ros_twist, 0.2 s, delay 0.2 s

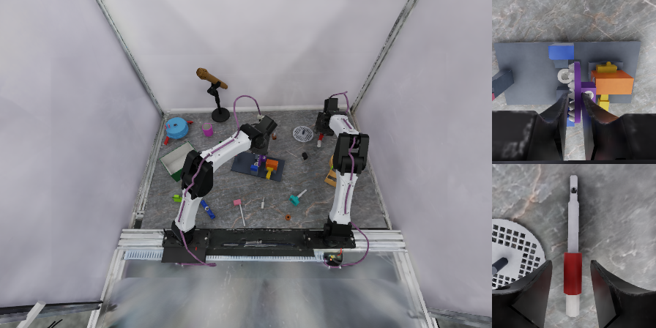R 552 -356 40, 52 -15 -84, -31 -95 -2, 46. L 376 -22 125, 48 -14 -87, -26 -96 1, 14. Camera -173 0 971, 50 5 -87, 1 -100 -5

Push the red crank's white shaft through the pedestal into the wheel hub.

right_twist: {linear: {x: 0.003, y: -0.002, z: 0.000}, angular: {x: 0.00, y: 0.00, z: 0.00}}
right_gripper: {position: 0.047}
left_twist: {linear: {x: 0.000, y: 0.000, z: 0.000}, angular: {x: 0.00, y: 0.00, z: 0.00}}
left_gripper: {position: 0.000}
